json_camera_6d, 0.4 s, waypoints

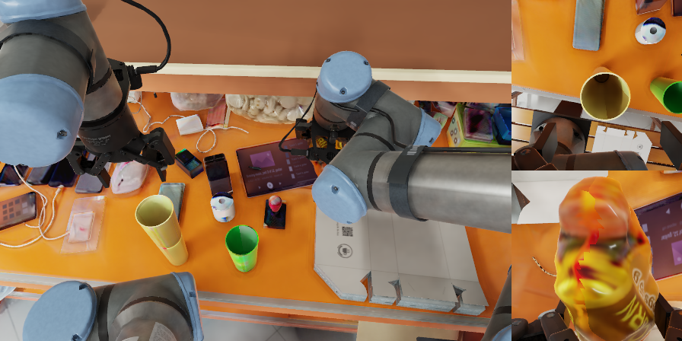R 162 -66 805, 11 24 96, -99 -9 13, 69. L -199 17 583, 4 60 80, 99 -11 3, 88. Camera 769, -5 -61 -79
{"right": {"position": [0.162, -0.066, 0.805], "rotation": [-0.122, 0.966, -0.228, -0.987, -0.094, 0.131], "gripper": 0.069}, "left": {"position": [-0.199, 0.017, 0.583], "rotation": [-0.104, -0.793, 0.601, 0.994, -0.109, 0.027], "gripper": 0.088}}

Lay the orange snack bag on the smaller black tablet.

{"right": {"position": [0.094, -0.059, 0.883], "rotation": [-0.208, 0.959, -0.192, -0.966, -0.171, 0.193], "gripper": 0.068}, "left": {"position": [-0.199, 0.017, 0.583], "rotation": [-0.104, -0.794, 0.599, 0.994, -0.109, 0.028], "gripper": 0.087}}
